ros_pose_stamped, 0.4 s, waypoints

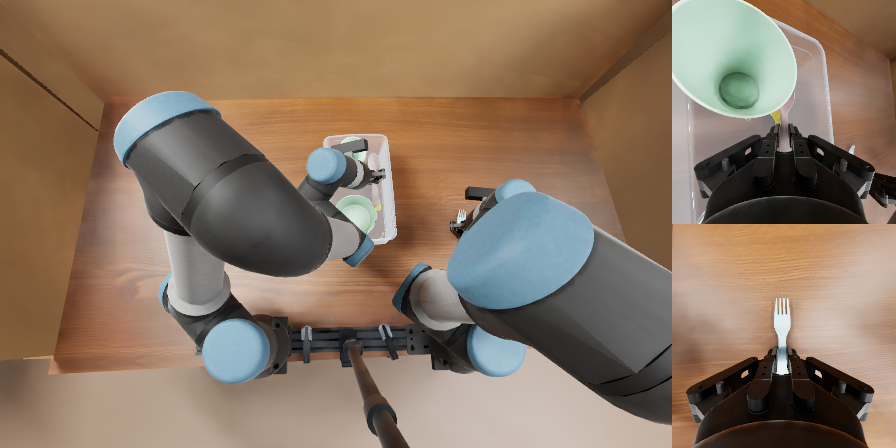R 279 -311 25, 0 0 -100, -12 -99 0, 13. L 441 -55 57, 27 -45 -85, -6 -89 45, 14. Camera 40 55 918, 30 0 -95, -2 -100 0
right_pose: {position: {x: 0.2791, y: -0.3113, z: 0.0250}, orientation: {x: 0.998, y: -0.062, z: 0.000, w: 0.002}}
right_gripper: {position: 0.0131}
left_pose: {position: {x: 0.4413, y: -0.0551, z: 0.0571}, orientation: {x: 0.962, y: 0.001, z: 0.138, w: 0.236}}
left_gripper: {position: 0.0136}

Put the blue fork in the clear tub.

right_pose: {position: {x: 0.3149, y: -0.2769, z: 0.0547}, orientation: {x: 0.998, y: -0.061, z: 0.001, w: 0.003}}
right_gripper: {position: 0.0000}
left_pose: {position: {x: 0.4414, y: -0.0510, z: 0.0762}, orientation: {x: 0.962, y: 0.001, z: 0.138, w: 0.234}}
left_gripper: {position: 0.0286}
